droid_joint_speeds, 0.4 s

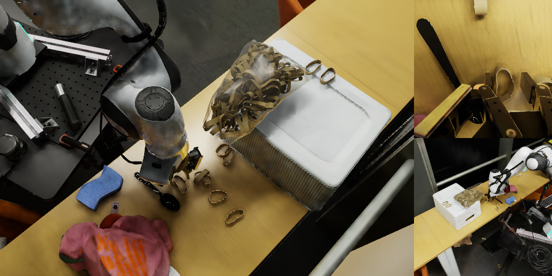R joints -5 38 -2 -116 3 158 26, 607 -66 22, 7 0 -100, 56 83 4, 42. Camera 821 -320 900, -21 40 -89, 87 49 1

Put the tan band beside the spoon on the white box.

[0.01, 0.00, -0.01, 0.00, -0.02, 0.01, 0.01, 1.00]
